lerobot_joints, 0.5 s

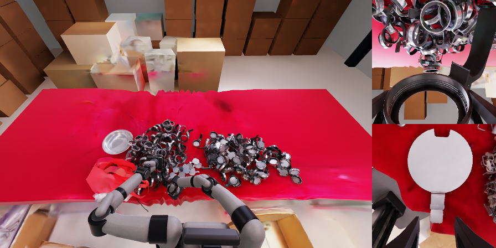R joints -60 -31 -117 -44 115 46 19, 292 169 31, -1 1 -100, 86 -52 -1, 33. L joints -69 82 -80 -115 -86 -12 -21, 464 302 277, 74 -1 -67, 2 100 0, 72. Camera -41 77 1265, 64 3 -77, 4 -100 0
{"right_j1.pos": -59.9, "right_j2.pos": -30.9, "right_j3.pos": -116.8, "right_j4.pos": -44.5, "right_j5.pos": 115.4, "right_j6.pos": 46.3, "right_j7.pos": 19.0, "right_grip.pos": 37, "left_j1.pos": -69.1, "left_j2.pos": 81.7, "left_j3.pos": -80.0, "left_j4.pos": -115.1, "left_j5.pos": -85.7, "left_j6.pos": -12.1, "left_j7.pos": -21.4, "left_grip.pos": 80}

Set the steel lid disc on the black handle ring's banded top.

{"right_j1.pos": -56.7, "right_j2.pos": -32.0, "right_j3.pos": -117.7, "right_j4.pos": -41.4, "right_j5.pos": 114.1, "right_j6.pos": 47.2, "right_j7.pos": 19.3, "right_grip.pos": 38, "left_j1.pos": -69.1, "left_j2.pos": 81.7, "left_j3.pos": -80.0, "left_j4.pos": -115.1, "left_j5.pos": -85.7, "left_j6.pos": -12.1, "left_j7.pos": -21.4, "left_grip.pos": 34}
